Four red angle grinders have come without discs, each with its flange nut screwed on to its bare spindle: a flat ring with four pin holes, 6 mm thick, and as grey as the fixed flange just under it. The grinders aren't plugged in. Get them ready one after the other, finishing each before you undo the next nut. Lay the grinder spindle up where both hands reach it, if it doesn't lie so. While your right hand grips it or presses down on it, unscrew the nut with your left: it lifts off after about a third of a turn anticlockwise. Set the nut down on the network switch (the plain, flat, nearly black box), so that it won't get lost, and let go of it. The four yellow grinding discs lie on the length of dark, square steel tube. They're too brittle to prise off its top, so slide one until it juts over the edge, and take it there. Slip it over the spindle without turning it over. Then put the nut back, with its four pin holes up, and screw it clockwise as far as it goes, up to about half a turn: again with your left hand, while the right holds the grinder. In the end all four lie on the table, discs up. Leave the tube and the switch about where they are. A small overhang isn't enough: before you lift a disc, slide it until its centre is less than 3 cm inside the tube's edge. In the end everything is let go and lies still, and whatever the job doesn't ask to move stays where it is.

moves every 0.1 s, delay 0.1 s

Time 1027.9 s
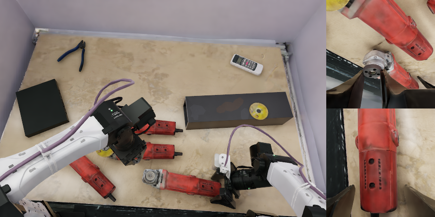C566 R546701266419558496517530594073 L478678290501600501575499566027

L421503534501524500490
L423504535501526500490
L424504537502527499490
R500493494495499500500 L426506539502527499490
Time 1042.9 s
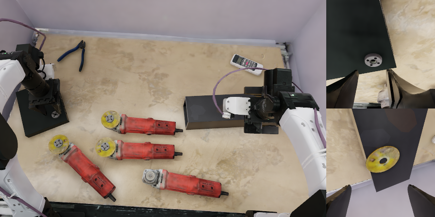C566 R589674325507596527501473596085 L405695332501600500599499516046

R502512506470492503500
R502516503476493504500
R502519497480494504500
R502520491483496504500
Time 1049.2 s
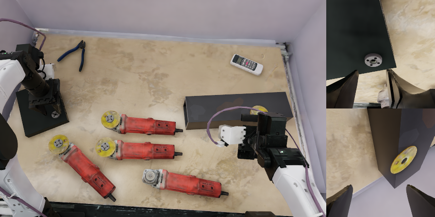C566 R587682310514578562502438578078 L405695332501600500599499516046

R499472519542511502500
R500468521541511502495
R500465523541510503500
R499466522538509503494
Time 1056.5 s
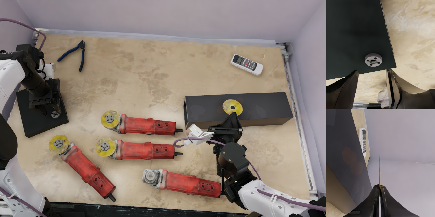C566 R556672319496516599503401516001 L405695332501600500599499516046

R443495459505479509499
R444495458503479508499
R444498457500479506499
R445499457498478504499
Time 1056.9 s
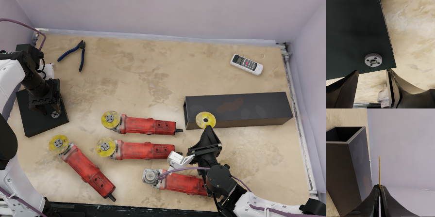C566 R534673307469514594501401515001 L405695332501600500599499516046

R446502457496478501499
R449504457495479497499
R449504457495480494499
R454499454497483493499
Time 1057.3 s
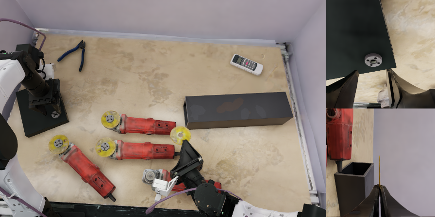C566 R516674294446519582493402518001 L405695332501600500599499516046

R461497453498485492499
R470496448499488496499
R477496447499489500499
R488506458498494501499
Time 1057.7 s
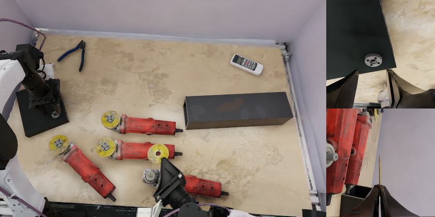C566 R501673278432523569483403516001 L405695332501600500599499516046

R496516472498498500499
R503521488498503499499
R505520495499503500499
R505510497499503503499
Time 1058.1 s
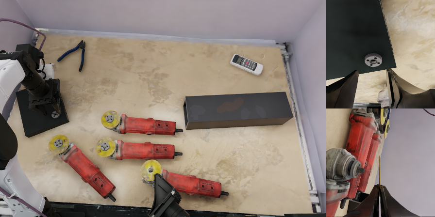C566 R499680271431529566475404515001 L405695332501600500599499516046

R505504497499503505499
R503500496498502505499
R503500496498502505499
R504500497498502504499
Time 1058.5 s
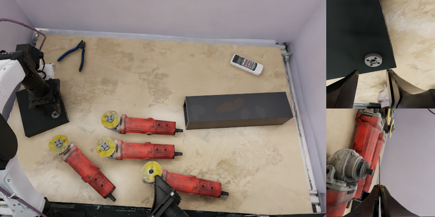C566 R499681271431528567476404516001 L405695332501600500599499516046

R504499497499502504499
R504499497499501504499
R504498497499501504499
R504499497499501504499
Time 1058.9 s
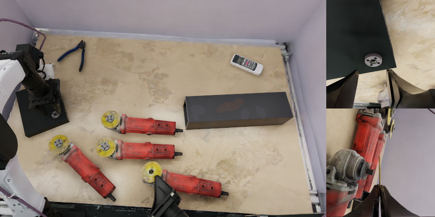C566 R499681271431528567477404516001 L405695332501600500599499516046

R504499498499501503499
R503499500
R502499501
hold
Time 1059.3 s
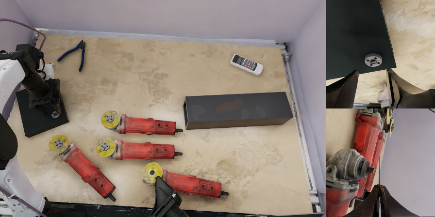C566 R500681270431527567479404517001 L405695332501600500599499516046

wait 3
R499499499
R498499498
R497500497
R495500496
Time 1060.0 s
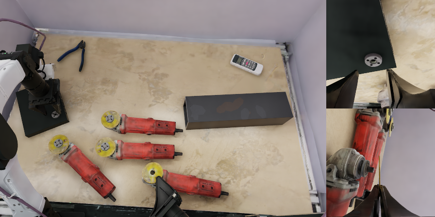C566 R500681270431526567480404517001 L405695332501600500599499516046

R493500496500500501499
R492500496500501502499
R492502497
R492502498
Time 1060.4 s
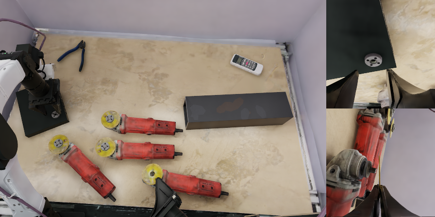C566 R500683269431527567479404517001 L405695332501600500599499516046

R493501499
R494500498499500503499
R495503498
R497507498500500500499
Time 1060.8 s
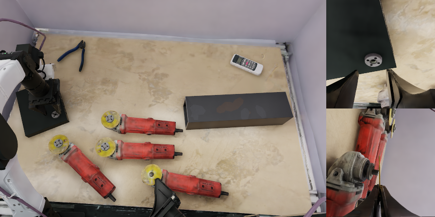C566 R499683269431525568481403517001 L405695332501600500599499516046

R498509498
R499508498
R499505499
R500504499
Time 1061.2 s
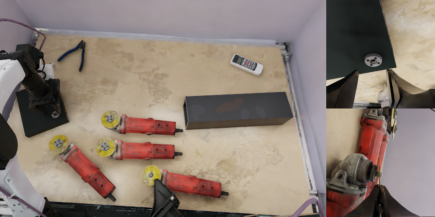C566 R499685269431526568481403517001 L405695332501600500599499516046

R500503499
R500503500
R500503499
R500503500
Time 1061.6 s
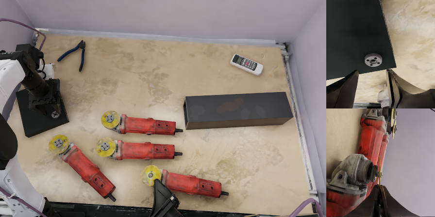C566 R499685269431525568481403517001 L405695332501600500599499516046

R500503500
R500502500
hold
hold
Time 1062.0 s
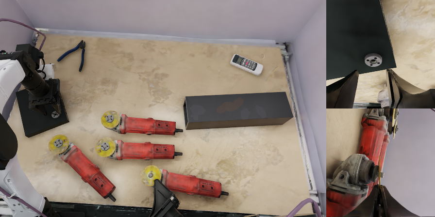C566 R499685269431526568481403517001 L405695332501600500599499516046

hold
R500501500500499499519
R500501500500499499519
R500501500500499499517
hold
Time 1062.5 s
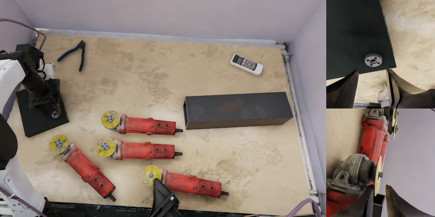C566 R499685269431526568481403517019 L405695332501600500599499516046

hold
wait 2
R504501499501501498500
R509502499501502497500
R514503495502502496500
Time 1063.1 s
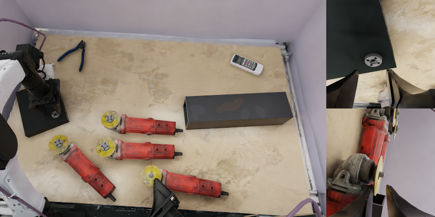C566 R500687268431527567478404517019 L405695332501600500599499516046

R518502491502502496500
R518499488501502498500
R517497488500502499500
R516498492500502495500
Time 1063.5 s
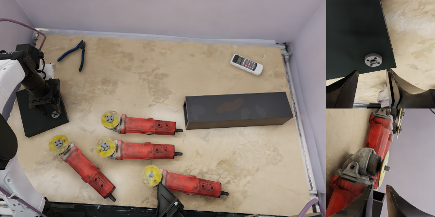C566 R503686264430529566476404515019 L405695332501600500599499516046

R515502496501501490500
R518498502498500489500
R519494506495500490500
R517489508487500495500
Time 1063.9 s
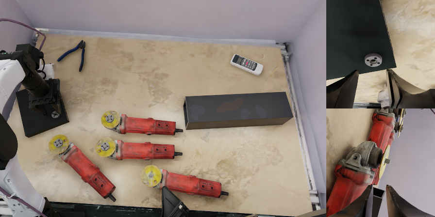C566 R507684263431533564471406517019 L405695332501600500599499516046

R515490509479501498500
R515498509472501497500
R516504505467500496500
R520505501460500498518
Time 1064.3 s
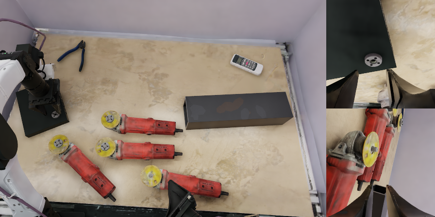C566 R511677267430541558479410537019 L405695332501600500599499516046

R522503497455501501518
R523501492453502504526
R523501486452501506514
R523504481453500506523
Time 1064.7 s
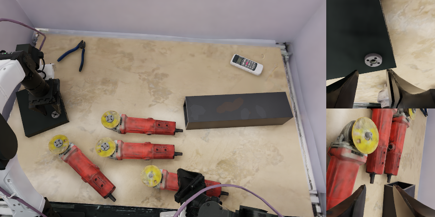C566 R518674271429554546491429570049 L405695332501600500599499516046

R523503479454499506514
R522502476454499507518 L500501501
R520500472454498508509 L500502502
R520500471454499509508 L500504502
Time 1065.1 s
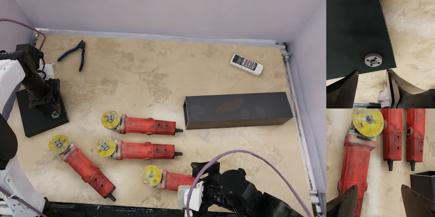C566 R529675272428563528507465594071 L405695332501600500599499516046

R521501471453500510500 L500506502
R523502476455501510500 L501509501
R523500480457502511500 L501512501
R523503489466499511500 L501515500
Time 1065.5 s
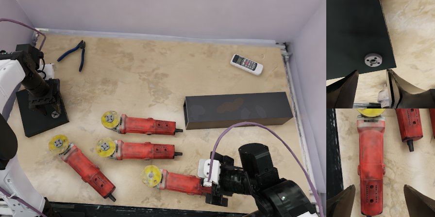C566 R539680271426567510521509597073 L406695332501600500599499516046

R522504498474498512500 L501516500
R518509500486496511500 L501516501
R513513501495495511500 L501515502
R504509495501494509500 L501513502
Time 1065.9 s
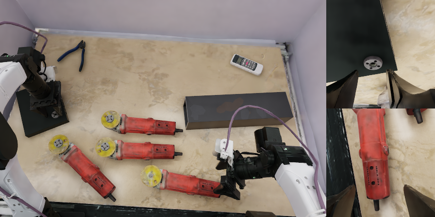C566 R547686273424564500524528593073 L406698331501600500599499516046

R497509489499494508500 L501512501
R494504487498496507500 L501511502
R493499491498498507500 L501509502
R494495495498499507500 L501508502
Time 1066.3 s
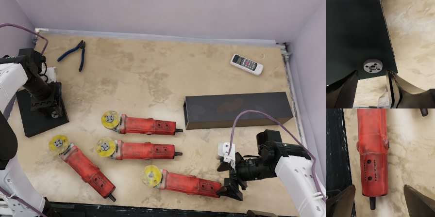C566 R548689271422563496518528594073 L406699331501600500599499516046

R493494495498499506500 L501508502
R494494495498500506500 L501508501
R494493495498500506500 L500508501
R495494495497500505500 L500507500
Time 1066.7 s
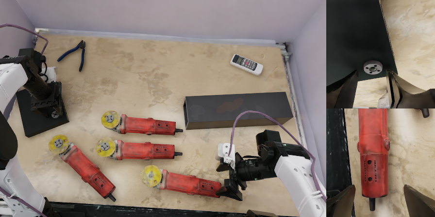C566 R548689271421561497517527595073 L406699331501600501599499516046

R496495495497500504500 L500505500
R497497495497500502500 L501504500
R499498497 L501502499
hold
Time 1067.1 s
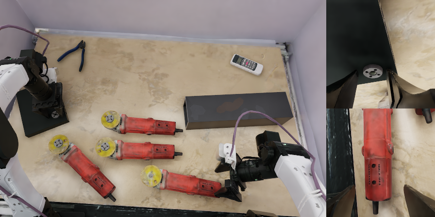C566 R546688270419558495516530594073 L406701332501600500599499516046

hold
hold
hold
hold
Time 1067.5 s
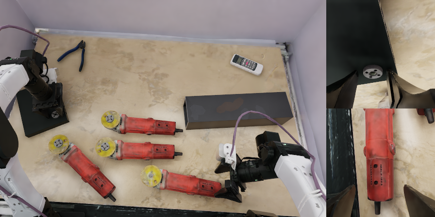C566 R546688270419558495516531594073 L406701331501600500599499516046

L500499500499500500460
L500499500499500500460
L500499500500500500467
L500499500500500500475
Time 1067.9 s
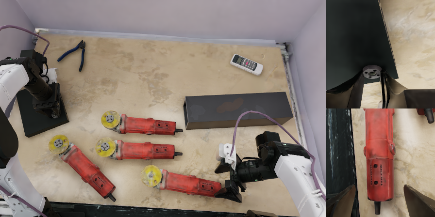C566 R546688270419558495516531594073 L406701331501600500599499516027

L500499500500500500475
L500499500500500500475
R501505505503500499500 L501495495498500500490
R501510509506500499500 L501491491496500499490
R501519506506500499500 L507479491
R500528500505500499500 L512467492499500500490
R499533492501500500500 L531458487502496501490
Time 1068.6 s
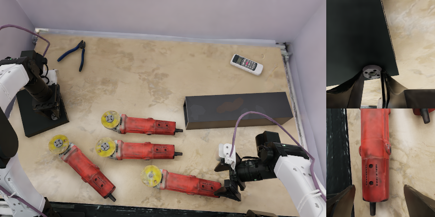C566 R546691270419559497516527595073 L406699329502600496599499516027

R499533489499500500500 L549452480504494501490
R499527490498500500500 L565451469505489501490
R499520492499500500500 L571455459504485501490
R499512497 L572466453502481500490
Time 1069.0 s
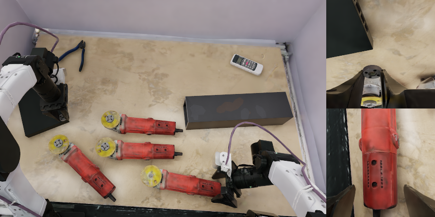C566 R546699266419558495516531594073 L423688322501600499598499520027

R500508500 L571474452500479500490
R500505500 L570478453499478500490
R500504499 L570478454500477500490
R500504498 L570478455500476500490
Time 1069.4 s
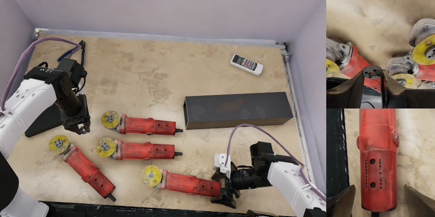C566 R546700266419558496516529594073 L445682307500600498594500534027

R500504498 L569477454501476500490
R500503498499500500460 L569478456501475500490
R500502499499500500460 L569479457501475500490
R500501500500500500460 L571481460502475499490
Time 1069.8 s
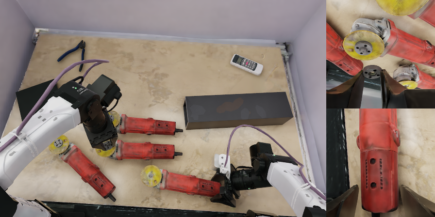C566 R546701266419558495516530594050 L470678290499600498587502549027

R500500500500500500460 L574481466504475497490
R500500500500500500460 L569489473504478496490
R500500500500500500460 L562501478503480496490
L540515486501485499490
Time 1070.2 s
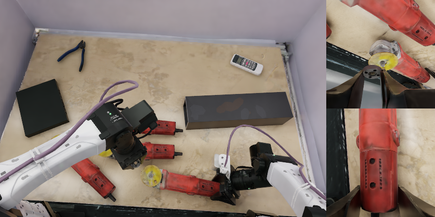C566 R546701266419558495516530594050 L489675279501600500580499560027

L525520492501489500490
L513517499501492499490
L504516499501495500490
L501513498501497500490
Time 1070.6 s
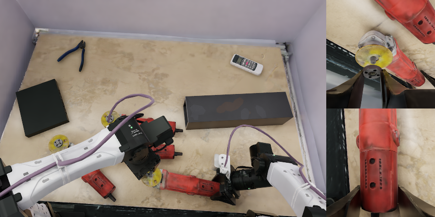C566 R546701266419558495516530594050 L494681276500600499574501567027

L502510497
L502506497
L502504497
L501503498
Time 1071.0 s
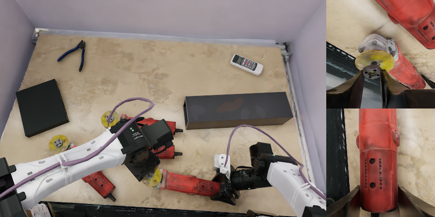C566 R546701266419558495516530594050 L494683276500600499573501568027

L501502499
hold
hold
hold
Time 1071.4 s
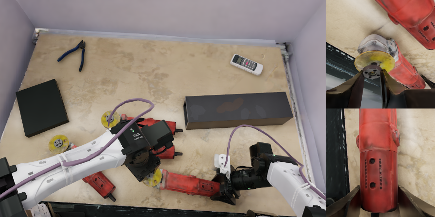C566 R546701266419558495516530594050 L494684276500600499573501568027

hold
hold
L500498501
L500498501
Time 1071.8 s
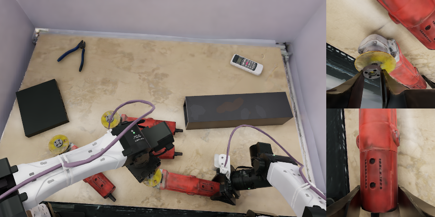C566 R546701266419558495516530594050 L494684275500600499574501568027

L500498501
L500497500
L500497500
L501498499
L502498499500501500490
L503498498
L504498499
